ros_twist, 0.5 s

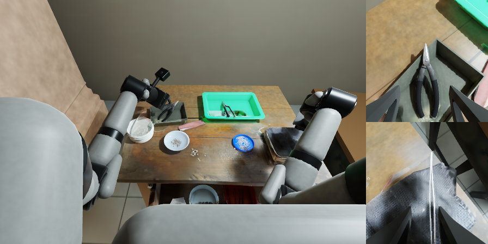R 495 -391 101, 40 -32 -86, -62 -79 1, 31. L 661 137 97, 53 -43 -73, -65 -76 -2, 57. Base. Camera 62 57 593, 69 0 -72, 0 -100 0

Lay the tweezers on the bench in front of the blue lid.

right_twist: {linear: {x: -0.003, y: -0.027, z: -0.046}, angular: {x: 0.00, y: 0.01, z: 0.02}}
right_gripper: {position: 0.032}
left_twist: {linear: {x: 0.000, y: 0.000, z: 0.000}, angular: {x: 0.00, y: 0.00, z: 0.00}}
left_gripper: {position: 0.058}
cmd_vel: {linear: {x: 0.000, y: 0.000}, angular: {z: 0.000}}
